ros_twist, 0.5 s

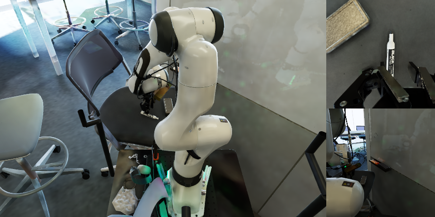R 416 191 32, 1 1 -100, -90 43 0, 48. Camera -474 89 895, 72 2 -69, 4 -100 1

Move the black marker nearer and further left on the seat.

twist: {linear: {x: 0.000, y: -0.001, z: -0.052}, angular: {x: 0.00, y: 0.00, z: 0.00}}
gripper: {position: 0.049}
